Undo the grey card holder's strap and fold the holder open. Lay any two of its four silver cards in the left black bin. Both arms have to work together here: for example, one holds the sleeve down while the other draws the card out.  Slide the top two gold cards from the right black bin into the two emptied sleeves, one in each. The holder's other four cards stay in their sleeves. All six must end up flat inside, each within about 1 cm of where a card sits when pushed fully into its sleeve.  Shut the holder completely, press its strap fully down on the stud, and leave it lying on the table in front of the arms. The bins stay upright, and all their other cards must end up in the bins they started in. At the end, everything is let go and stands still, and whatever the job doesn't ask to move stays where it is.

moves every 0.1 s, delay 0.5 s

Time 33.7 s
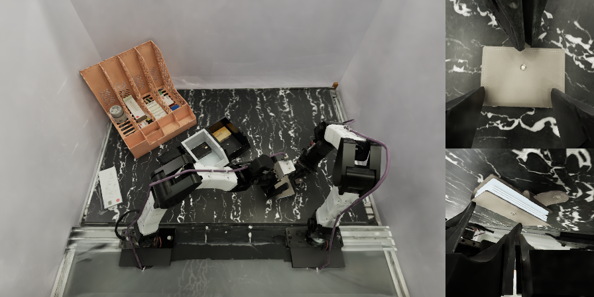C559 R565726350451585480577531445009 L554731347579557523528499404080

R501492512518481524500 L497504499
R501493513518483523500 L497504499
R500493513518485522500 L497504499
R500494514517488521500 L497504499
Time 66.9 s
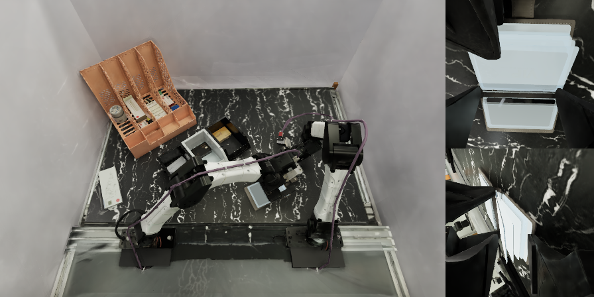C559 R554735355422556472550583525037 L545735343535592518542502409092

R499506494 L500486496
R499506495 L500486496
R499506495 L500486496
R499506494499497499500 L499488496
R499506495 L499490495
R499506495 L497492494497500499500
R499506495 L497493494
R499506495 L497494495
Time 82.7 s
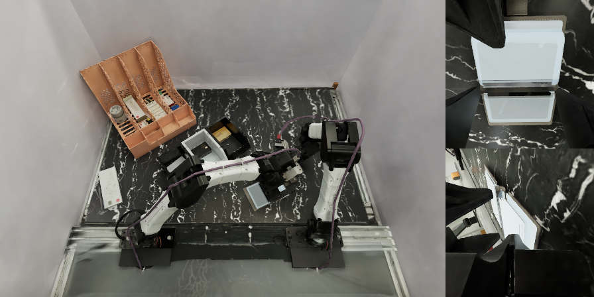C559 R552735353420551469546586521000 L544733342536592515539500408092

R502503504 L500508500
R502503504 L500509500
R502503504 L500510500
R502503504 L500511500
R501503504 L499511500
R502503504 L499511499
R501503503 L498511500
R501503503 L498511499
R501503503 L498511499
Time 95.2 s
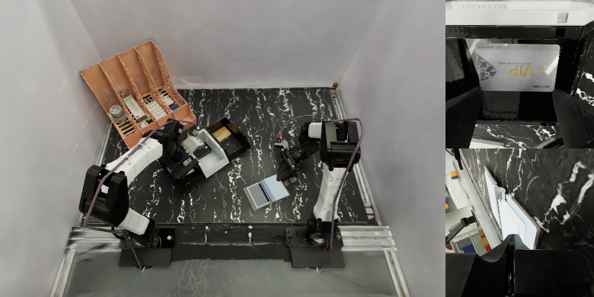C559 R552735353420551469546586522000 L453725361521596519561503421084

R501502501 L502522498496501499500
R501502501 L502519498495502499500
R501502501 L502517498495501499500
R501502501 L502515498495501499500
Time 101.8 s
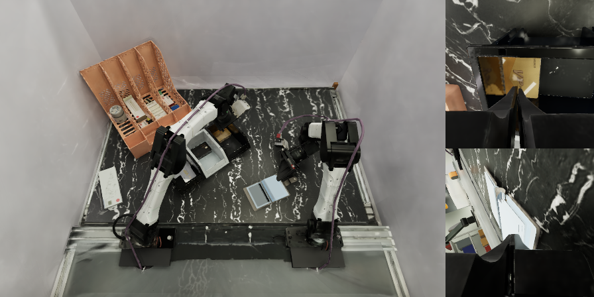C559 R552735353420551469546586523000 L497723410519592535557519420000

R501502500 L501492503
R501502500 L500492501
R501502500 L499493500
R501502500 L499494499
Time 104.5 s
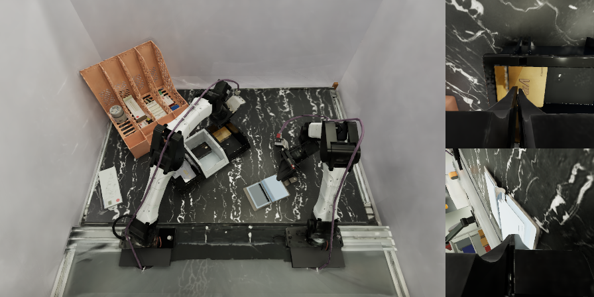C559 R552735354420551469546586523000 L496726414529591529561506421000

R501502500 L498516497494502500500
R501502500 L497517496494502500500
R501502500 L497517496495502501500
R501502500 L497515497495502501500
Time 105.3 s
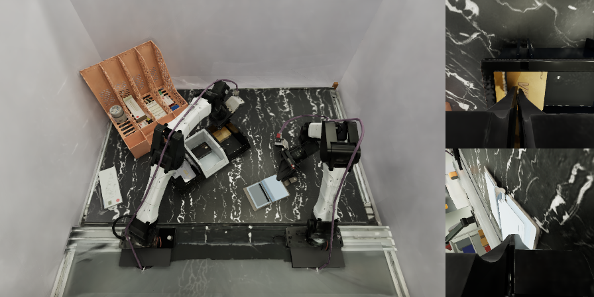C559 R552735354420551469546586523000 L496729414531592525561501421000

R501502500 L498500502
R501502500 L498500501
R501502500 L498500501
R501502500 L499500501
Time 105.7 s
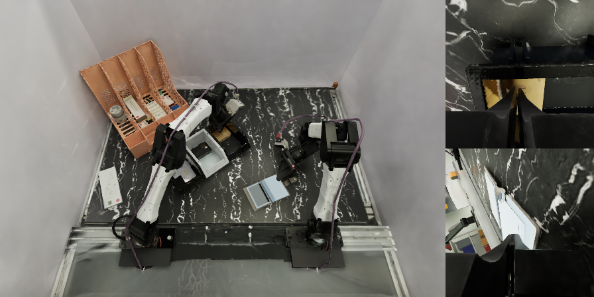C559 R552735354420551469546586523000 L496732412531593522560499420000

R501502500 L498500501
R501502500 L499500501
R501502500 L499499502
R501502500 L500497503
R501502500 L500497503
R501502499 L500497503
R501502500 L500499502
R501502499 L499500501
R501502499 L499502500
R501502499 L500501500
R501502499 L501499499
R501502500 L501499498
R501502499 L503499496
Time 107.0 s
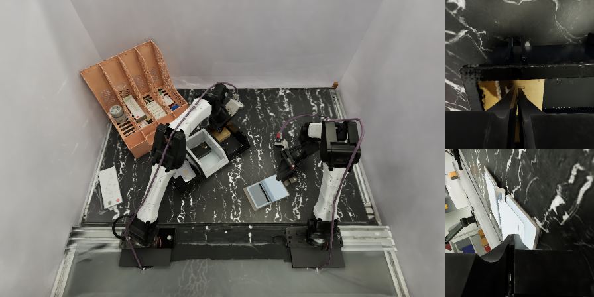C559 R552735354420552469546586523000 L496733412531593522560499420000

R501502499 L505499493
R501502499 L506499491
R501502499 L508499488
R501502499 L510498486
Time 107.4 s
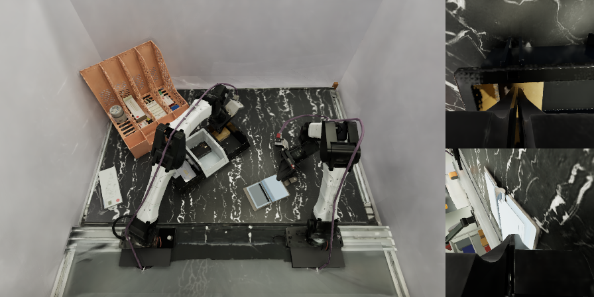C559 R552735354420552469546586523000 L496733412531592522560499420000

R501502499 L511498484
R501502499 L511498483
R501502499 L512498481497500500500
R501502499 L513497480496500500500
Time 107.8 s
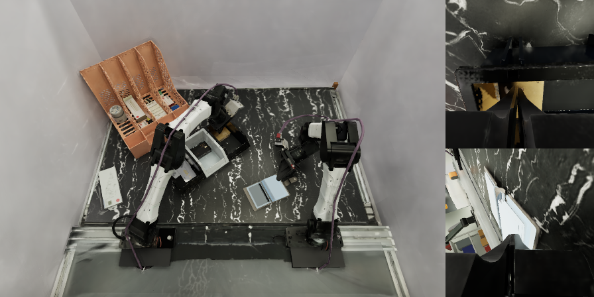C559 R552735354420552469546586523000 L496733413531592524560500420000

R501502499 L514497479496500499500
R501502499 L512492480496500499500
R501502499 L511488482496500499500
R501502499 L510482484496500499500
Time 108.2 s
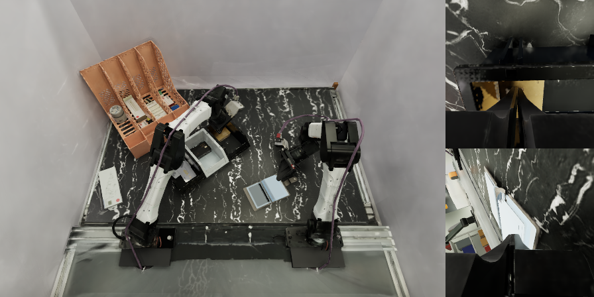C559 R552735354420552469546586523000 L496733412530592526560503420000

R501502499 L509476485496500499500
R501502499 L509476486497500499500
R501502499 L510479488
R501502499 L510485487
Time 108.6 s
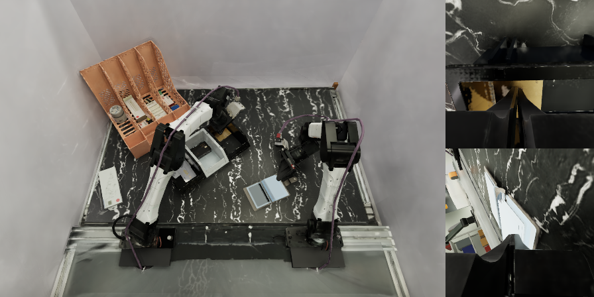C559 R552735354420552469546586523000 L497733411530592525560502420000

R501502499 L510486487
R501502499 L510486488
R501502499 L510486489
R501502499 L509486491
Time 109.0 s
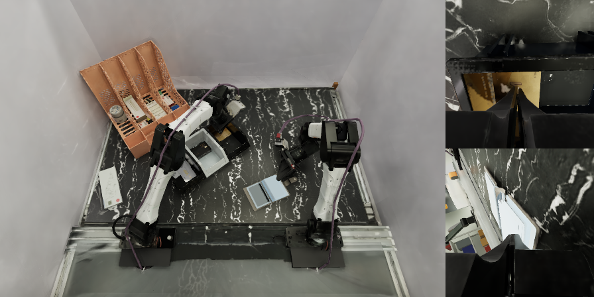C559 R552735354420552469546586523000 L497730410530592524560502420000

R501502499 L507486495
R501502499 L504487499
R501502499 L501492501
R501502499
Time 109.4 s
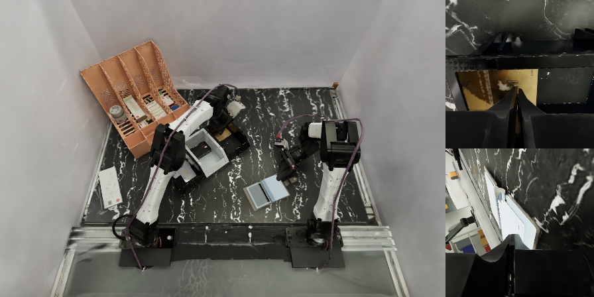C559 R552735354420552469546586523000 L497731408529593522560501420000

R501502499 L500504500
R501502499 L500505500
R501502499 L500505500
R501502499 L500505500
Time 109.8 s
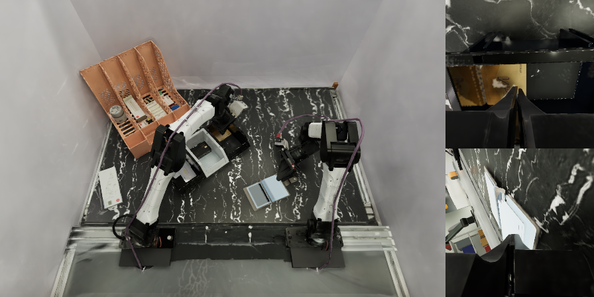C559 R552735354420552469546586523000 L499726407530592523560501420000

R501502499 L500505500
R501502499 L500505500
R501502499 L500505500
R501502499 L500505500
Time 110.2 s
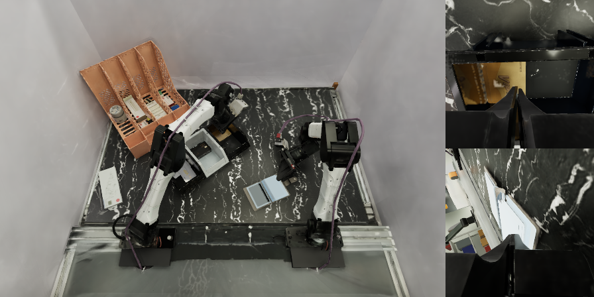C559 R552735354420552469546586523000 L500726407531592523560500420000

R501502499 L500505500
R501502499 L497507505
R501502499 L493509510
R501502499 L491512513499501500500
R501502499 L487517515499502501500
R501502499 L486520512498502502500
R501502499 L488520508498502502500
R501502499 L494517504498502502500
R501502499 L497515502499502501500
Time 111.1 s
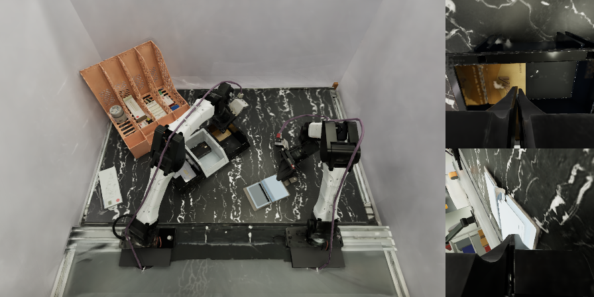C559 R552735354420552469546586523000 L500725409532591524560500420000

R501502499 L497515502
R501502499 L497516502
R501502499 L497517502
R501502499 L497518502
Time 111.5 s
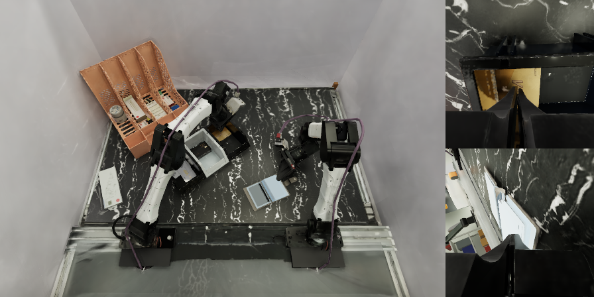C559 R552735354420552469546586523000 L497728411532592523560500420000

R501502499 L497519500
R501502499 L497519500
R501502499 L499519497498502502500
R501502499 L500515496
R501502499 L502514494
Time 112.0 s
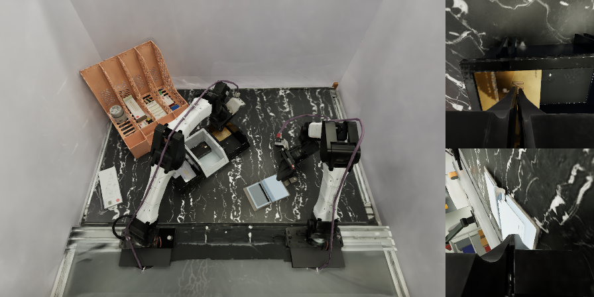C559 R552735354420552469546586523000 L497728412532592524560500420000

R501502499 L503514493
R501502499 L503513492
R501502499 L505508493
R501502499 L506505493
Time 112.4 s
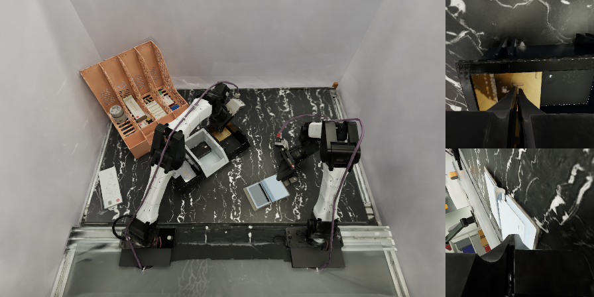C559 R552735354420552469546586523000 L497729411532592523560499420000

R501502499 L506501495
R501502499 L505499496
R501502499 L504499494
R501502499 L503494495
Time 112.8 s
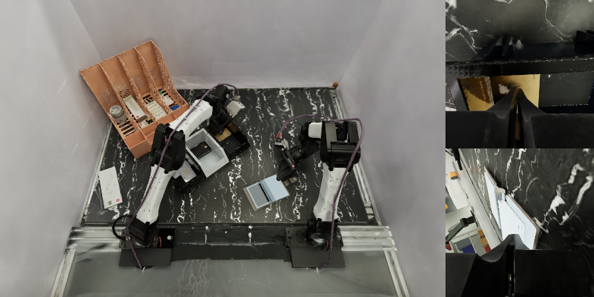C559 R552735354420552469546586523000 L497733409531593521559498419000

R501502499 L502490495
R501502499 L500485497
R501502499 L498481499
R501502499 L498478500
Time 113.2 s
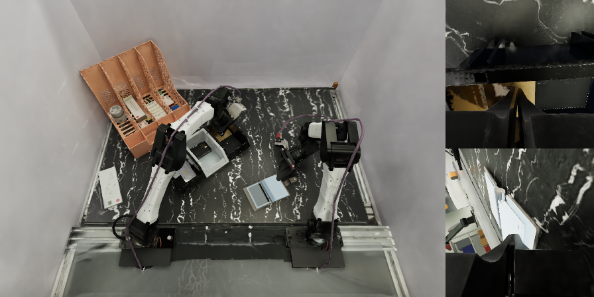C559 R552735354420552469546586523000 L499733408532593521558499418000

R501502499 L498478502
R501502499 L498484500
R501502499 L497491498
R501502499 L497495497
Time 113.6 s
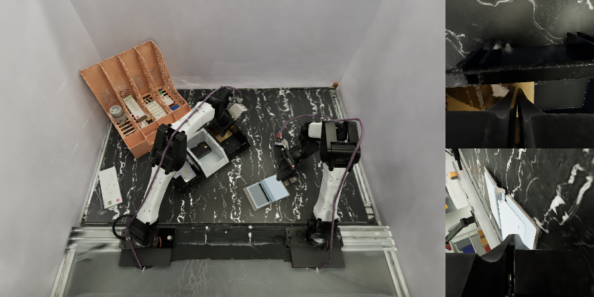C559 R552735354420552469546586523000 L499732408532593520558498418000

R501502499 L497496499
R501502499 L498495500
R501502499 L498495500
R501502499 L498495500
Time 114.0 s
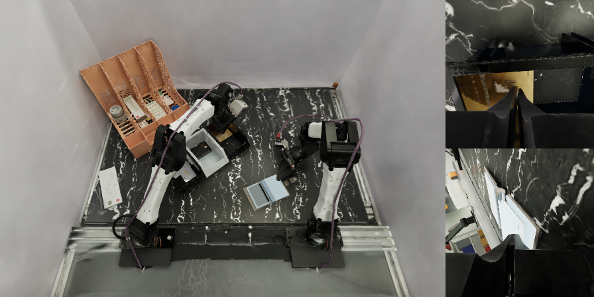C559 R552735354420552469546586523000 L500728409532592521557499418000

R501502499 L498496501
R501502499 L499496501
R501502499 L499496501
R501502499 L499496501
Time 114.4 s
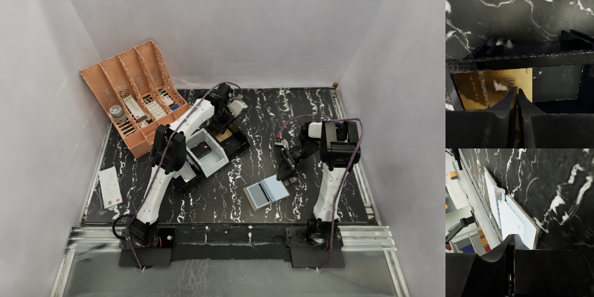C559 R552735354420552469546586523000 L499728408532593521557498418000

R501502499 L499496501
R501502499 L500496501
R501502499 L500496500
R501502499 L500496501
R501502499 L500497500
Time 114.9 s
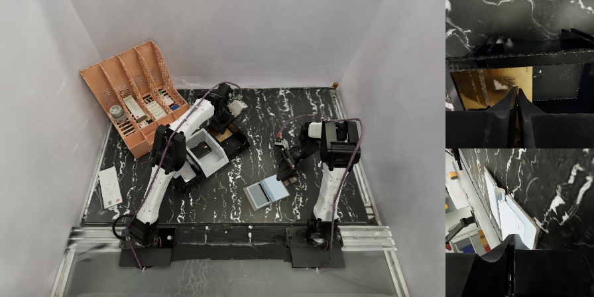C559 R552735354420552469546586523000 L499728408531593521558499419000

R501502499
R501502499
R501502499 L500502500
R501502499 L500503500
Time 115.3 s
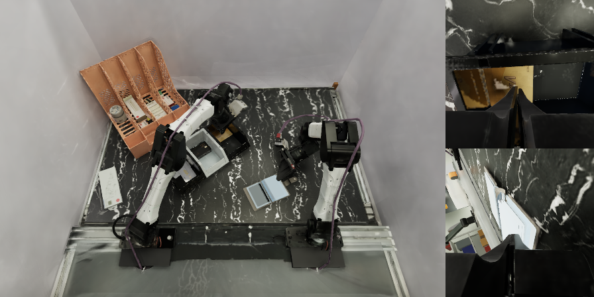C559 R552735354420552469546586523000 L499727408531593521558499419000

R501502499 L500503500
R501502499 L500503500
R501502499 L500502500
R501502499 L501502500
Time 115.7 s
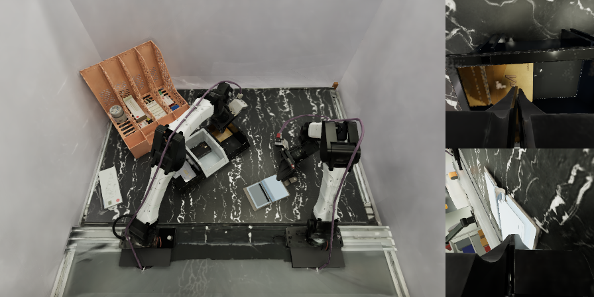C559 R552735354420552469546586523000 L499726409531592522558500419000

R501502499 L500502500
R501502499 L498505503
R501502499 L495507506
R501502499 L495510508
R501502499 L493514510
R501502499 L493515511
R501502499 L494518510
R501502499 L496520508
R501502499 L499524506
R501502499 L499526505
R501502499 L499527504
R501502499 L498529503
R501502499 L498530501497502501500
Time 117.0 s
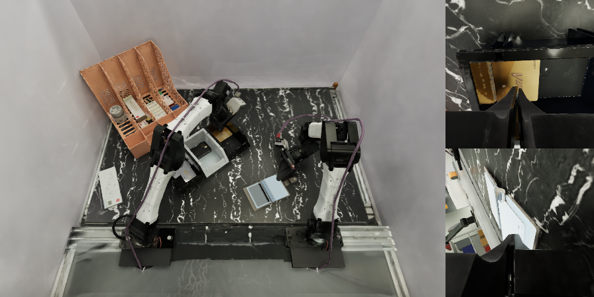C559 R552735354420552469546586523000 L497726410531592523560500420000

R501502499 L498529500497502501500
R501502499 L498529499497502501500
R501502499 L499527498497502501500
R501502499 L501524497497502501500
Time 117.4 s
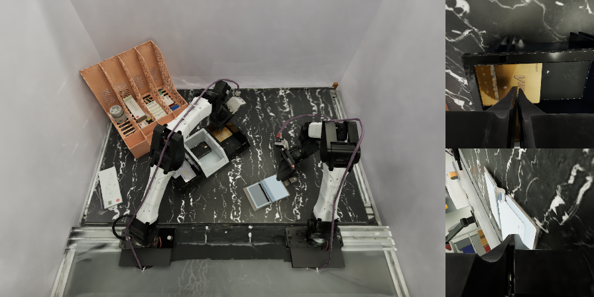C559 R552735354420552469546586523000 L498726411532591525560501420000

R501502499 L503521496
R501502499 L504520494
R501502499 L505520492
R501502499 L505517492
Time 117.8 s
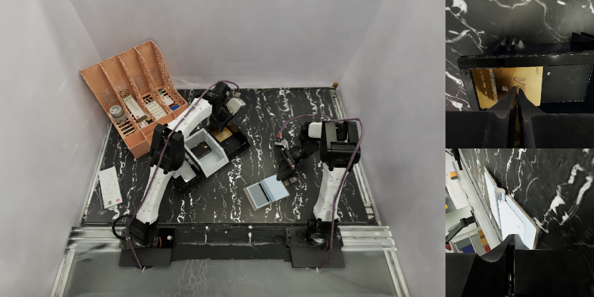C559 R552735354420552469546586523000 L497728411532592524560500420000

R501502499 L507513493
R501502499 L508509494
R501502499 L506508494
R501502499 L505506495
